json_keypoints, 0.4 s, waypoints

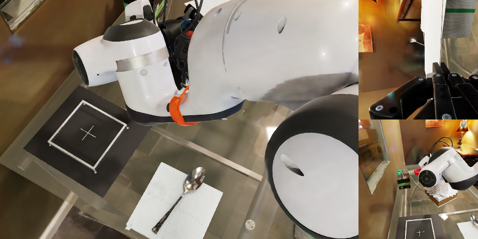R 693 86 241, 60 -75 -28, -19 20 -96, 4. Camera 151 201 801, 45 -6 -89, -3 -100 6
{"arm": {"points": [621.4, 176.1, 273.6, 695.4, 83.3, 252.1, 690.8, 88.1, 229.0]}}

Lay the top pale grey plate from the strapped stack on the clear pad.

{"arm": {"points": [532.0, 329.5, 244.8, 619.1, 250.2, 219.7, 614.9, 254.1, 200.6]}}
